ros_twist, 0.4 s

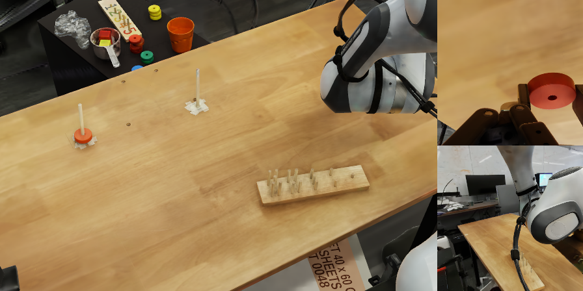R 606 -270 66, 47 -21 -86, 39 92 -1, 37. Camera -156 437 1003, 59 -28 -76, -44 -90 0

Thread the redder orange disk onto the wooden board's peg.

twist: {linear: {x: -0.087, y: 0.083, z: 0.018}, angular: {x: -0.02, y: 0.00, z: 0.08}}
gripper: {position: 0.000}
